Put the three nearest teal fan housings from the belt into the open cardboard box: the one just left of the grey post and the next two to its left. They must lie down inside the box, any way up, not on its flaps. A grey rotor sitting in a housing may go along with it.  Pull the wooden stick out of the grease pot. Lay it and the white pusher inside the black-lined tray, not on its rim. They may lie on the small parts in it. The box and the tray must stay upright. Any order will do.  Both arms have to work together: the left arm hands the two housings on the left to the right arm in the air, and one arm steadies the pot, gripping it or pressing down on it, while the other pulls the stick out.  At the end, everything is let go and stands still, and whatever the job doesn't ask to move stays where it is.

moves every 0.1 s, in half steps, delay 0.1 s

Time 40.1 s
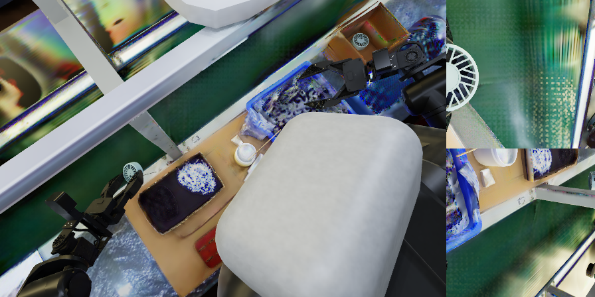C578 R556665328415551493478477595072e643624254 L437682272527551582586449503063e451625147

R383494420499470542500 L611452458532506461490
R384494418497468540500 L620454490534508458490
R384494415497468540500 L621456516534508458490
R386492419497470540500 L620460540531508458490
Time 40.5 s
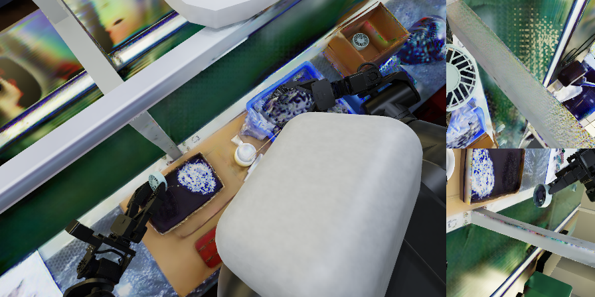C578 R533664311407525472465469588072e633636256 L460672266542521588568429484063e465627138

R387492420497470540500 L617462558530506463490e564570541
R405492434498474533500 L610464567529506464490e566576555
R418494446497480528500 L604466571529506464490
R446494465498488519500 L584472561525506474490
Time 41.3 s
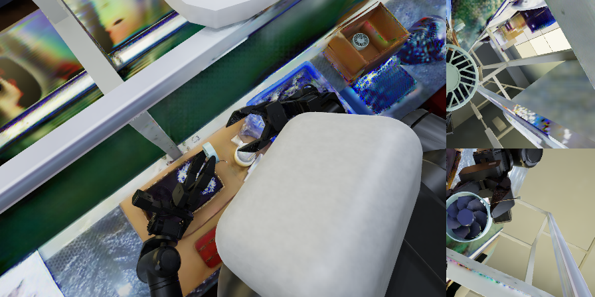C578 R507662292414495449456458579072e613650264 L495662285548473583534418454063e484647154

L501496506
hold
hold
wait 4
R490500493500500500521
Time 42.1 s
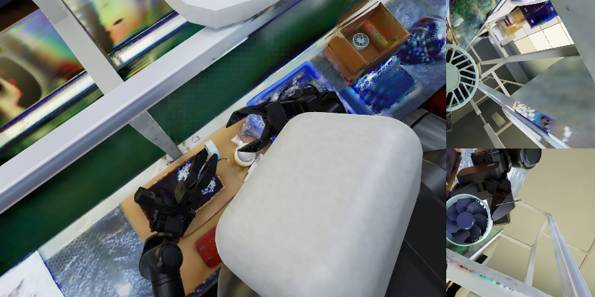C578 R507662292414495449456458579072e613650265 L496661286549472583533418453063e484648156

R479500484500500500521
R463498472500500500517
R454496468500500500507
R454496465e492504504
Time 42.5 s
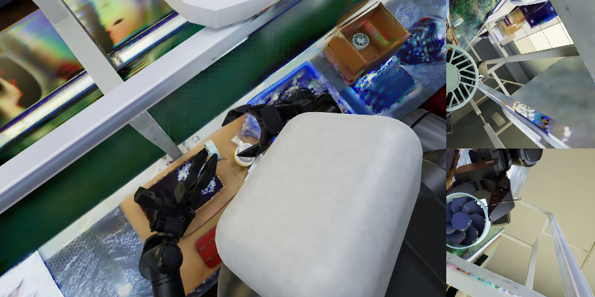C578 R502662288414495450456458579092e612650264 L496661286549472583533418453063e484648156

R456496469e497502510
R469500474
R474498481
R486498489
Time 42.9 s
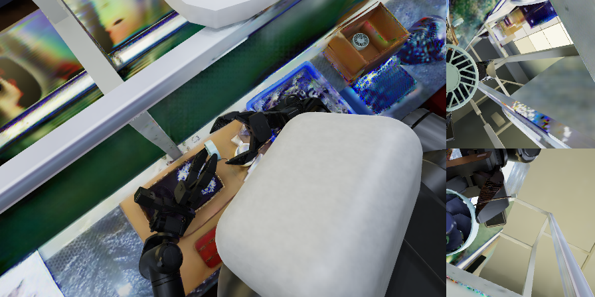C578 R495662284414495449456458579093e610651264 L496661286549472583533418453063e484648156

R494498495e504498508
Re506498509
hold
hold
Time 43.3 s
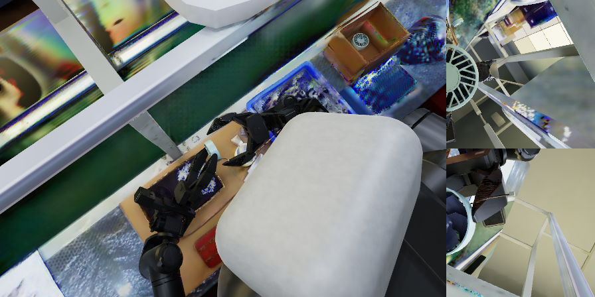C578 R493661283414495449456458579093e610651264 L496661286549472583533418453063e484648156

hold
R501500498500500500462
R501500498500500500462
R500500500500500500466
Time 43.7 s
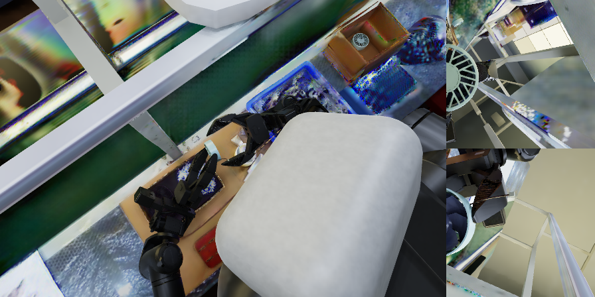C578 R493662282414495449456458579080e610651264 L496661286549472583533418453063e484648156

R500500500500500500482
R500500500500500500490
R500500500500500500490
R500500500500500500490
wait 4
L500500500500500500530
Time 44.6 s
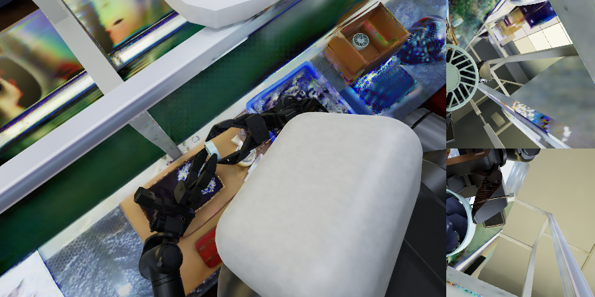C578 R493662282414495449456458579065e610651264 L496661286549472583533418453063e484648156

L500500500500500500530
L500500500500500500525
L500500500500500500511
hold
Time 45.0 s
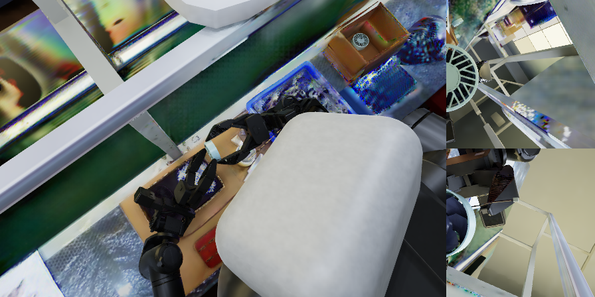C578 R493662282414495449456458579065e610651264 L496661286549472583533418453092e484648156

hold
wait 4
R514500508 L492504487
R526502515e521490518 L486508475
R555506536499504494490e544478521 L479528454497504510500
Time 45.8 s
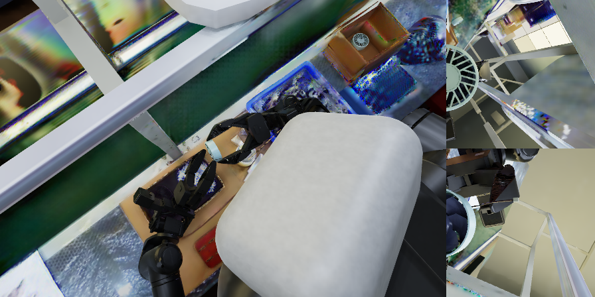C578 R495661283414495449456458579065e612650265 L495661285549471582533419452093e484647155

R580510550497506490490 L477540440496508525500
R601510568494514478490 L492544457494512541500
R610510577491522468490 L513538482494516551500
R613508580490528463490 L527530500496520552500
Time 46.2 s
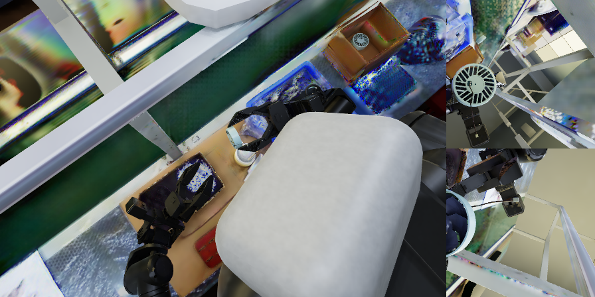C578 R511662295410502456458465584065e625642267 L494669277559485579546426452093e477643150

R614510578490528460490e587420468 L530526507498520553500
R615508576490528460490e571422466 L532524511498520553500
R616506579490530460490 L535522514496520552500
R616506579490528460490 L535522514495522554500
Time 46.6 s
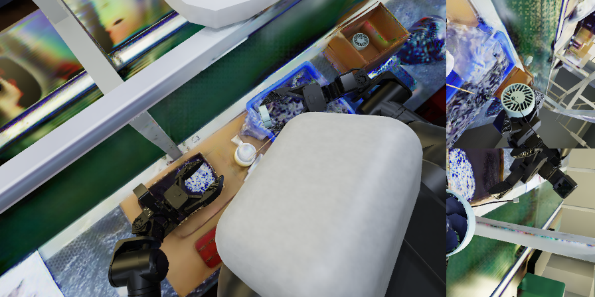C578 R533664311407525474469484594065e642627263 L499676278570513571565446446093e468641152

R616506579490528460490 L536520512498522553500
R614506581490528460490 L536520512498522553500e466506539
R613504580490528460490 L539522512496522552500e470512550
R614502581490528460490e518462503 L537516518499520552500
